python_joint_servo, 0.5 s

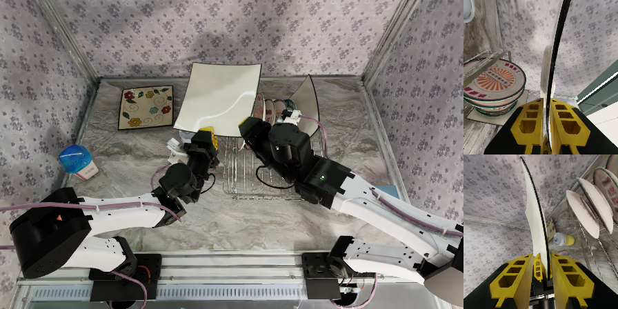R joints 51 66 55 -8 19 76, 283 -40 301, 82 49 -31, -7 -44 -90, 23. L joints -56 80 29 59 -38 -99, 305 55 255, 96 -27 10, -3 26 97, 4. Camera -111 -4 852, 50 0 -87, -1 -100 -1
right.servo_j([0.885, 1.150, 0.961, -0.140, 0.328, 1.329])
right.gripper.move(0.023)
left.servo_j([-0.983, 1.402, 0.503, 1.037, -0.669, -1.731])
left.gripper.move(0.004)

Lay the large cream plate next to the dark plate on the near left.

right.servo_j([0.981, 0.959, 0.932, -0.339, 0.456, 1.331])
right.gripper.move(0.024)
left.servo_j([-0.983, 1.386, 0.505, 1.016, -0.658, -1.761])
left.gripper.move(0.000)
